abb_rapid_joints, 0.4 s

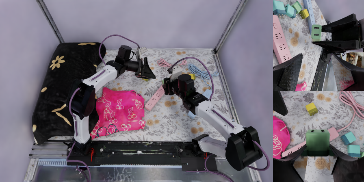R joints 25 66 41 -1 0 1, 326 -148 169, 81 39 -44, 43 -90 -1, 41. L joints -28 113 90 -8 58 -34, 353 -60 211, 0 -95 -30, -49 -26 83, 62. Camera -181 3 952, 51 2 -86, 1 -100 -2
T_ROB_R: MoveAbsJ [25.2,65.7,40.6,-1.3,-0.1,0.5], vmax, fine, tool0;
T_ROB_R: g_MoveTo 40.9;
T_ROB_L: MoveAbsJ [-28.1,113.5,89.9,-7.9,57.7,-34.1], vmax, fine, tool0;
T_ROB_L: g_MoveTo 62.3;

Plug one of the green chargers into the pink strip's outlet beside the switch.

T_ROB_R: MoveAbsJ [25.1,65.9,41.0,-1.8,-0.3,0.3], vmax, fine, tool0;
T_ROB_R: g_MoveTo 0.0;
T_ROB_L: g_MoveTo 62.5;
